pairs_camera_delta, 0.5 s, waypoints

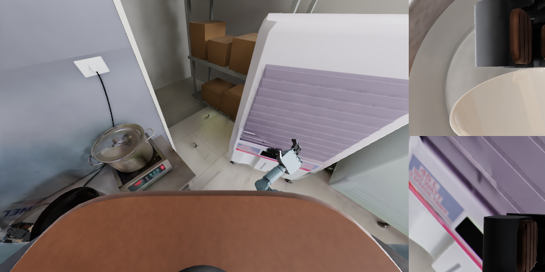R 465 90 726, -19 -6 98, -97 13 -18, 144, tips -79 -43 124, -125 -203 92, -101 -217 86, -14 -81 62, 5 -92 53. L -860 503 569, 50 66 56, -85 23 48, 82, tips -69 64 113, -94 165 114, -66 168 113, -12 82 61, 8 92 54. Base. Camera 929, -1 -64 -77

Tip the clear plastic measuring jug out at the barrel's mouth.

R: rotation rx=+0.0 ry=+0.0 rz=+0.1 grip=+1 index index_x=+0 index_y=+0 index_z=+0 middle middle_x=+0 middle_y=+0 middle_z=+0 | L: position x=-8 y=-57 z=-60 rotation rx=-11.4 ry=+7.3 rz=+16.2 grip=-47 index index_x=+0 index_y=+0 index_z=+0 middle middle_x=+0 middle_y=+0 middle_z=+0 ring ring_x=+0 ring_y=+0 ring_z=+0 little little_x=+0 little_y=+0 little_z=+0 | base forward=+0 left=+0 turn_left=+0.0
